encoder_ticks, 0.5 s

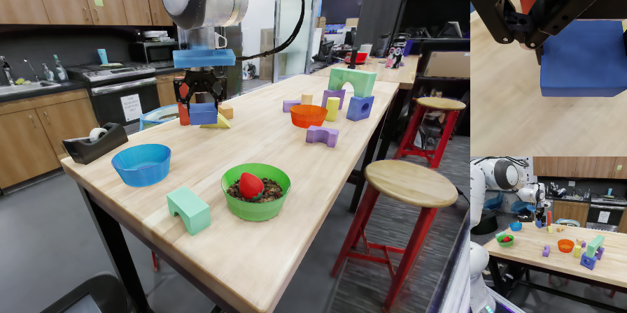R joints 5 29 2 -93 -2 124 38, 689 75 70, 3 -1 -100, -52 -85 -1, 73. Camera 156 430 276, 65 -58 -48, -67 -74 -2
2106,2381,2066,994,2030,3464,2484,73

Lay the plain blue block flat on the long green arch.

2042,2260,2057,916,2045,3407,2378,33
